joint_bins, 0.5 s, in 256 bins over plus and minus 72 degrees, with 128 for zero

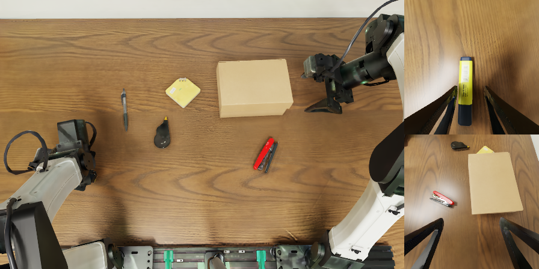R joints -13 121 108 -85 -38 -106, 395 -234 166, 1 61 -79, 100 -1 1, 90. L joints 13 86 32 -22 -25 -63, 229 381 27, 11 48 -87, 98 -19 3, 46. Camera 66 34 789, 33 -1 -94, -1 -100 0

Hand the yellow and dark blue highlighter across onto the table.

128 128 128 128 128 128 255 128 128 128 128 128 128 86
